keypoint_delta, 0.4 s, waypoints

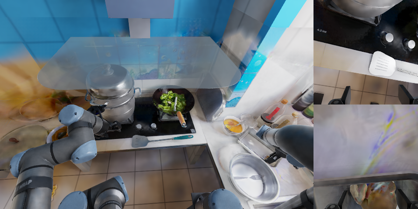R 756 877 349, -2 100 5, -85 0 -52, 72. L -218 660 396, 23 92 33, 90 -32 28, 72. Camera 1109, 2 73 68, 100 -3 0

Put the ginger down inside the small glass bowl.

R499490501459501475540500524 L639602597426551465445489393
